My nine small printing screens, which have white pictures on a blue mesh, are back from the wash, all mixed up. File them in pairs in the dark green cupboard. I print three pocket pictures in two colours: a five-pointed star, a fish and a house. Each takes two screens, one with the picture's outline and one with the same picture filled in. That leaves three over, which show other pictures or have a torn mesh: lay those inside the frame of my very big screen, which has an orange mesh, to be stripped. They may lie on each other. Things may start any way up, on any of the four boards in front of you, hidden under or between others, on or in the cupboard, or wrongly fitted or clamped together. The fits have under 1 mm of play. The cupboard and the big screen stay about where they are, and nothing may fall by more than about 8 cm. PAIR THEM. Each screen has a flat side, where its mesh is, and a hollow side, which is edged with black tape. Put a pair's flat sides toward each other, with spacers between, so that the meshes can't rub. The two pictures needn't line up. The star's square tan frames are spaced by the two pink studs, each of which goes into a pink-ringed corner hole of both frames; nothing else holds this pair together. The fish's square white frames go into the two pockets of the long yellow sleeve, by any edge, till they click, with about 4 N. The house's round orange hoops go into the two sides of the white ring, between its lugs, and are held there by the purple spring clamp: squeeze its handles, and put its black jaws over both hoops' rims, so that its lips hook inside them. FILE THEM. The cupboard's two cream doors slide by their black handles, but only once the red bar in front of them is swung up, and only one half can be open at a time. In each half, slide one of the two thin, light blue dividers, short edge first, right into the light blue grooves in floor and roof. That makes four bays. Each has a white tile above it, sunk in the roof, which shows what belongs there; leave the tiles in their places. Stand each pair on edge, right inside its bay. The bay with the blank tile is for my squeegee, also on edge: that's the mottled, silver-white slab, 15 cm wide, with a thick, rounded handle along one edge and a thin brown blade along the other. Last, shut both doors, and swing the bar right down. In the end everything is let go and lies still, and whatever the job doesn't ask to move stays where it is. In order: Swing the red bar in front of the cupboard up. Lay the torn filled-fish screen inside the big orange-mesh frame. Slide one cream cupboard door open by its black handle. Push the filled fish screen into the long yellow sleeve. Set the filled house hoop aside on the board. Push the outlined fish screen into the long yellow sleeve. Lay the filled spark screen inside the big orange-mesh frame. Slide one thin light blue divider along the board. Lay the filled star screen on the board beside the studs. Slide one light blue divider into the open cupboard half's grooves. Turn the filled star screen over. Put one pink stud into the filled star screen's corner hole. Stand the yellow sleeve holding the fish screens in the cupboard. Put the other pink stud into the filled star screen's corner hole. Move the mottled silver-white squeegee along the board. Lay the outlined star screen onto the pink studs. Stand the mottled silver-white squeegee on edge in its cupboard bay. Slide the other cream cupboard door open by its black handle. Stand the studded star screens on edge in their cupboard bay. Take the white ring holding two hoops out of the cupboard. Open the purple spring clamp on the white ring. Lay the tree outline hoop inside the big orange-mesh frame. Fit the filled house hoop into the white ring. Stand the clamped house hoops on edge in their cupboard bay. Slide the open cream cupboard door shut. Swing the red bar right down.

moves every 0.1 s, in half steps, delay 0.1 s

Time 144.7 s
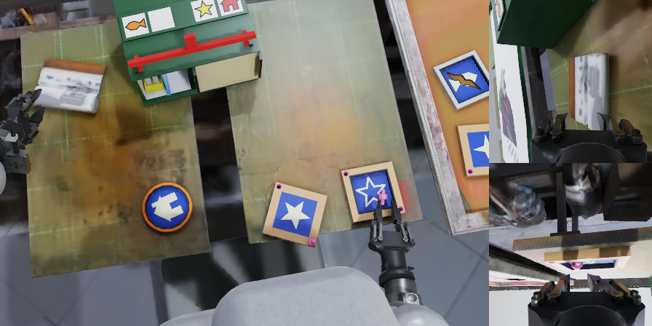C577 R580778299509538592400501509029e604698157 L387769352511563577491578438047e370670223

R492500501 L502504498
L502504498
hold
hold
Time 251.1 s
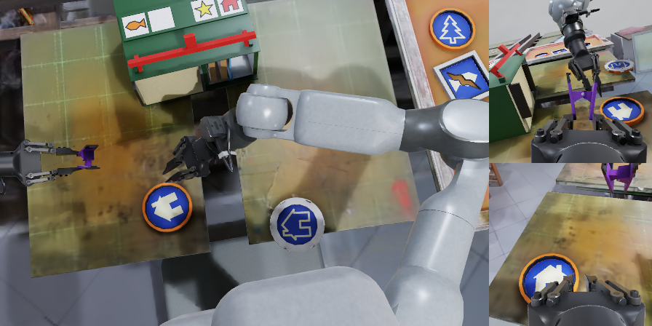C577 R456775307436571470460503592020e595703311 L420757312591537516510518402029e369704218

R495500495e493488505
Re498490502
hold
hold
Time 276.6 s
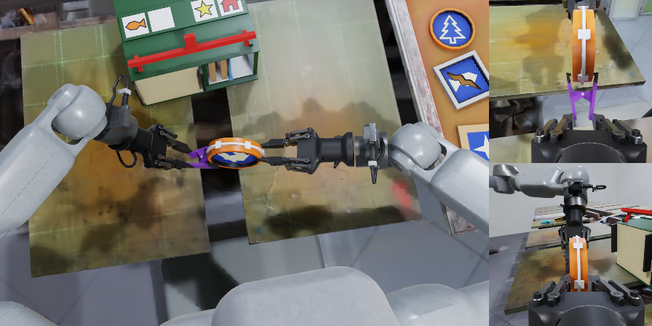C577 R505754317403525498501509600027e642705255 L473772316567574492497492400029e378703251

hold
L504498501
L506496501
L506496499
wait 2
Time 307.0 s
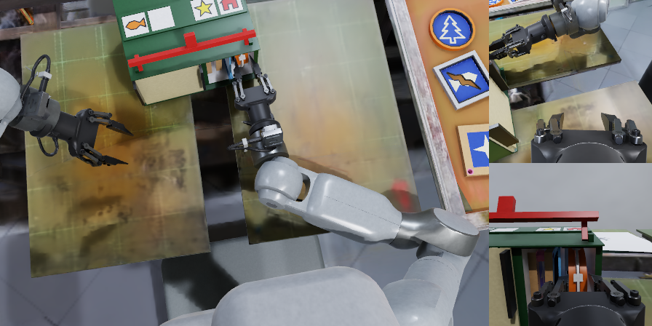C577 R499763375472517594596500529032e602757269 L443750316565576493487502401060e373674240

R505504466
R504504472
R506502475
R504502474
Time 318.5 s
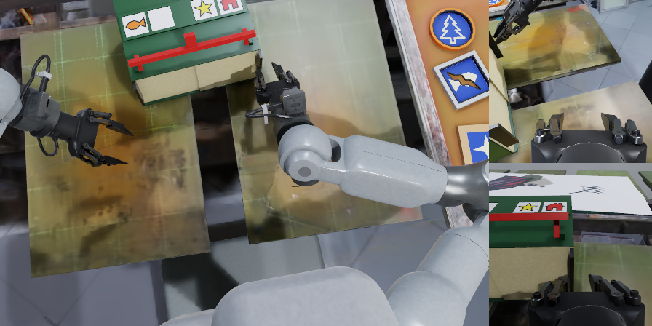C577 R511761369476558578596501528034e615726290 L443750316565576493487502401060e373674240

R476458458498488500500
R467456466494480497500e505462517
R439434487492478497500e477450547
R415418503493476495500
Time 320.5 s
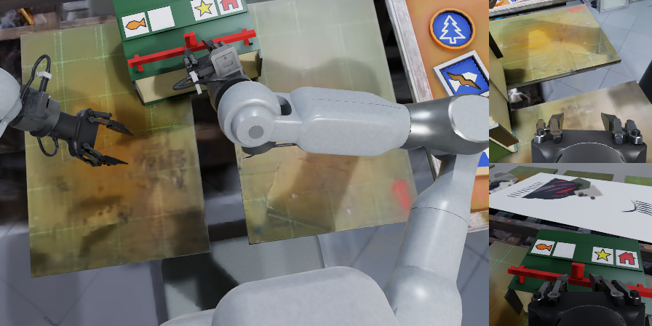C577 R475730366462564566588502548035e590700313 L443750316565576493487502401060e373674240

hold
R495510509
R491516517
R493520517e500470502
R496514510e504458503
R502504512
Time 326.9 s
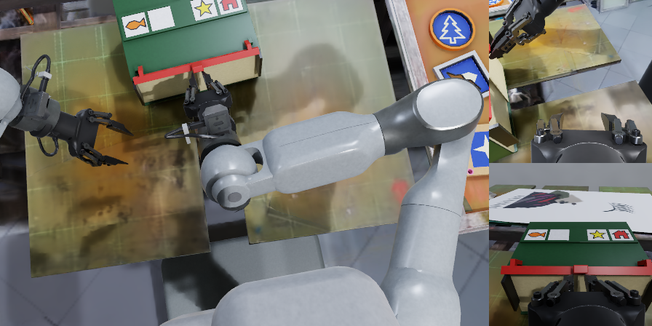C577 R475744358472553580595502532019e581691317 L443750316565576493487502401060e373674240

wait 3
R500504498
R501508496502500502500
R501508496
R501508494e494474501
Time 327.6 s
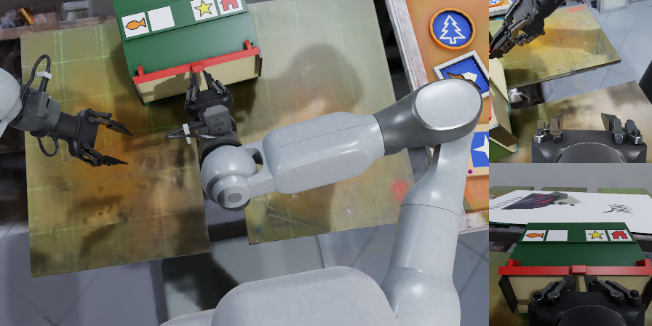C577 R476744358472552581595502532019e581691317 L443750316565576493487502401060e373674240

R500504498e492470501
R498494500
R496498497
R496498497
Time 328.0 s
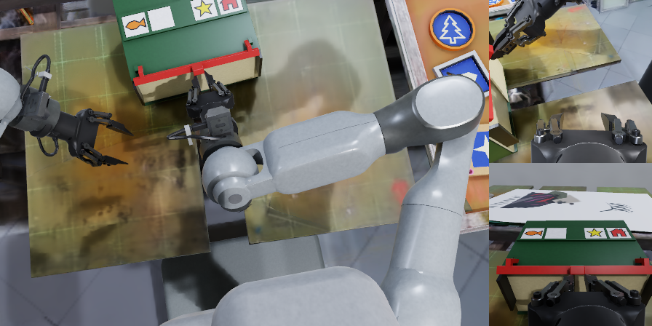C577 R476745358472552581595502531019e580688317 L443750316565576493487502401060e373674240

R496500497
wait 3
R500512498504500501490
R501524496506500501490
R501536494504498499500e491494503
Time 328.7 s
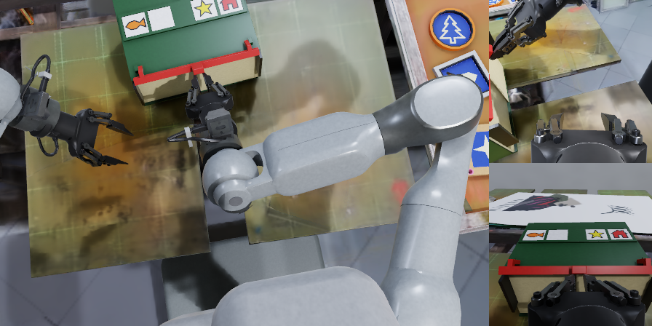C577 R476746358471550582595502532010e580688317 L443750316565576493487502401060e373674240

R502536498504496501500e496486501
R501524504506494501500
R506522503
R508522501
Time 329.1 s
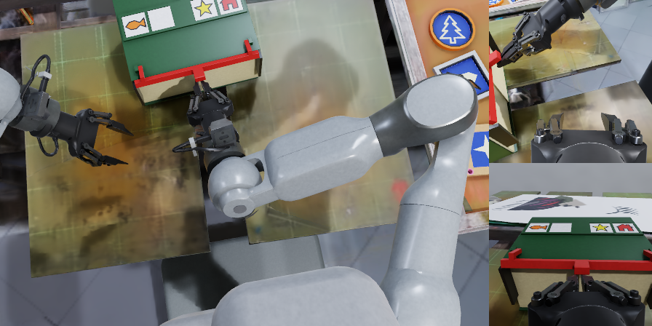C577 R475751357468547582594502535009e579688317 L443750316565576493487502401060e373674240

R506520501e490488502
R506520501e488480502
R504512503
R502508502
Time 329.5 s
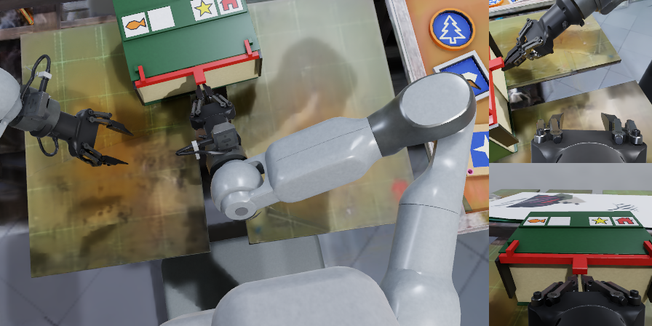C577 R476756357468548582594502535009e578686317 L443750316565576493487502401060e373674240

R502508502
R504510501e488484502
R504514499e484478501
R502508500
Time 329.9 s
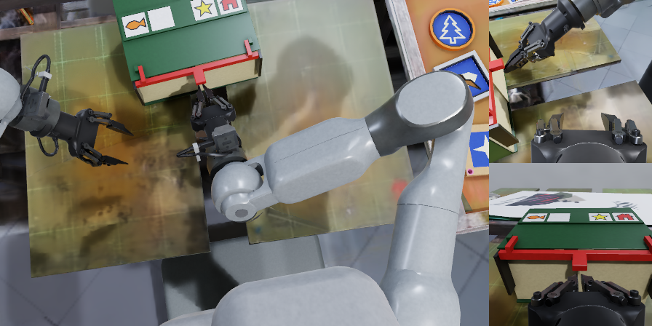C577 R476757356468548582594502535009e577685317 L443750316565576493487502401060e373674240

R502504500
R504502503
R504500503
R504500503
R502500502
R502500502
hold
R502500502
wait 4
R516498488500492500500
R532496475500484500500
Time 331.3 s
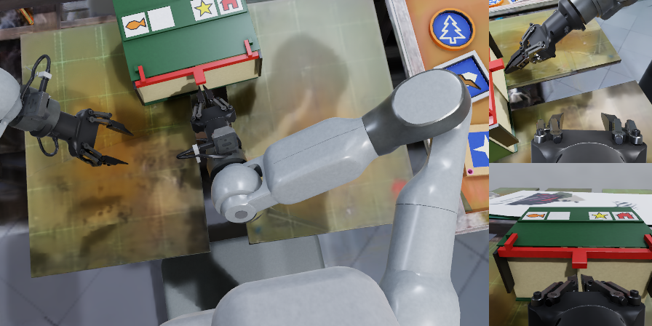C577 R476758356468547582593502536009e577684317 L443750316565576493487502401060e373674240

R548496467500480498500
R547496471500482498500
R544496476498486500500
R528498488498494500500
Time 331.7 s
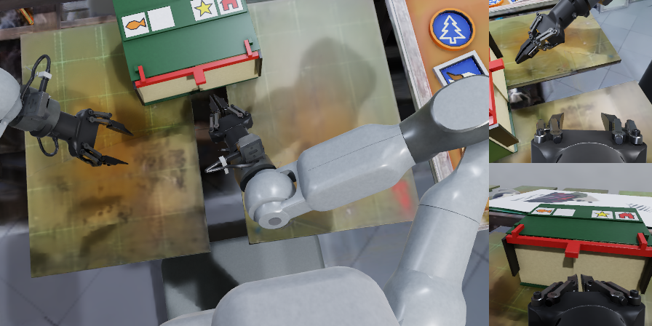C577 R483757350457547577588501548009e590681313 L443750316565576493487502401060e373674240

R524498492500494500500
R517498484500492500500
R523498485498494500500e535488481
R514498488500494500500
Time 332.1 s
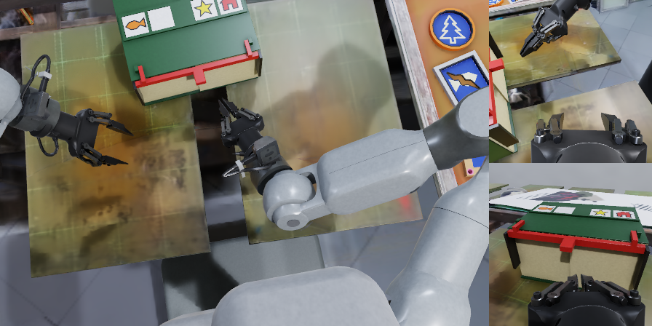C577 R487757347453548574585502553009e599679309 L443750316565576493487502401060e373674240

R513498492500494500500
R512500490
R513496492500496500500
R510498489
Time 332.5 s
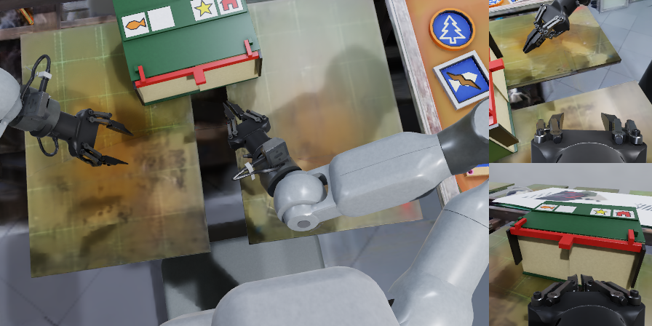C577 R489756345450547573583501556009e603678306 L443750316565576493487502401060e373674240

R511500492500496500500
R505500493
R505500497
hold
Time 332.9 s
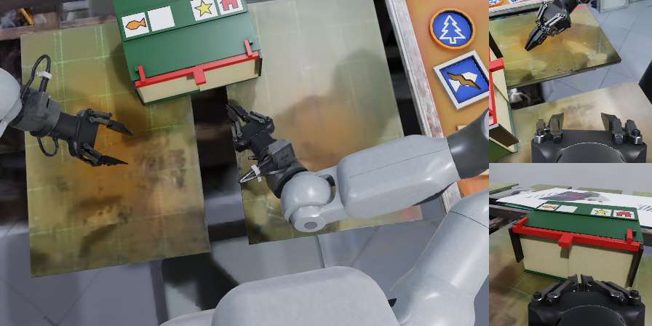C577 R491756345449547572582501557009e606678305 L443750316565576493487502401060e373674240

hold
hold
hold
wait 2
R500500500500500500540
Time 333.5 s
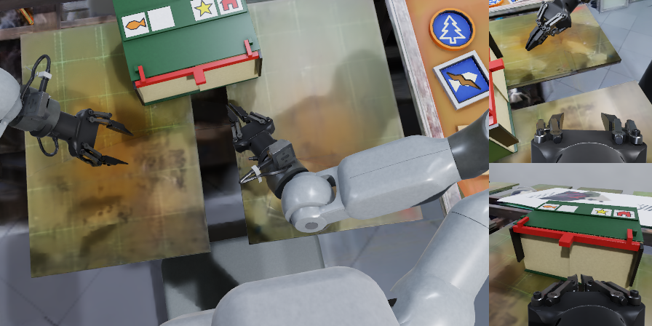C577 R491756344449547572582501558009e606678305 L443750316565576493487502401060e373674240

R500500500500500500540
R500500500500500500530
R500500500500500500511
hold
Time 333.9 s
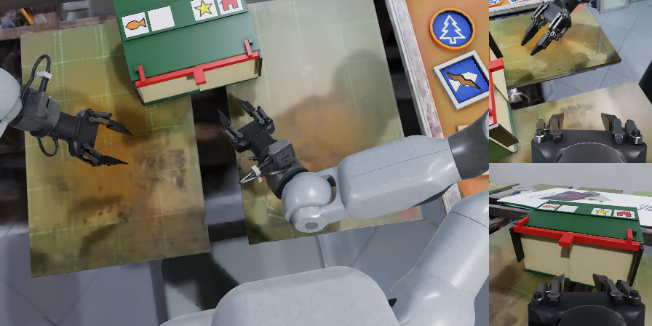C577 R491756344449547572582501558049e606678305 L443750316565576493487502401060e373674240

hold
hold
hold
hold
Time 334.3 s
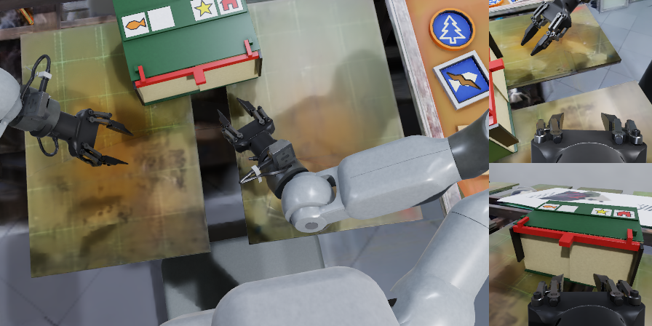C577 R491756344449547572582501558049e606678305 L443750316565576493487502401060e373674240

hold
hold
hold
hold
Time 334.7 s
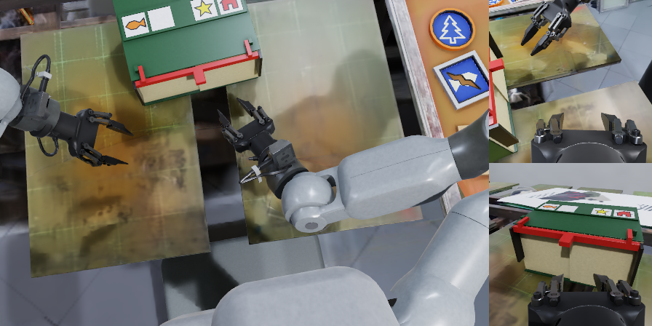C577 R491756344449547572582501558049e606678305 L443750316565576493487502401060e373674240

hold
hold
hold
hold
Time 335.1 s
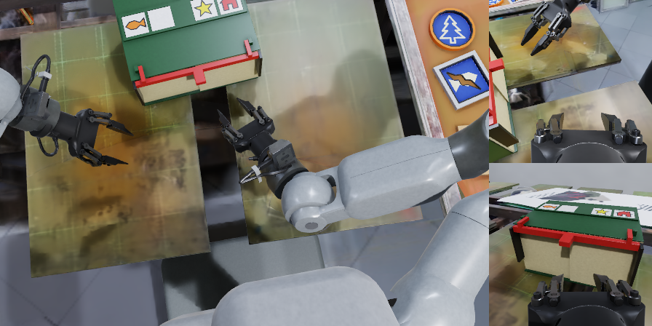C577 R491756344449547572582501558049e606678305 L443750316565576493487502401060e373674240

done
